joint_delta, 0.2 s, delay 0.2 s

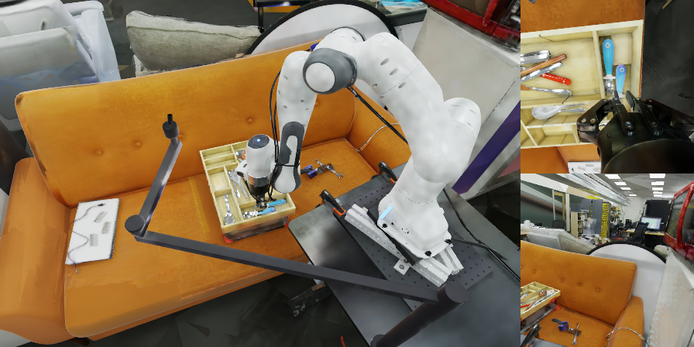R joints 27 55 7 -123 -26 176 -17, 359 310 175, -5 3 -100, -96 29 6, 23. Camera -259 655 1265, 55 -31 -78, -49 -87 0

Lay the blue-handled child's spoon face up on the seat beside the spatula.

R508537493529499512498499
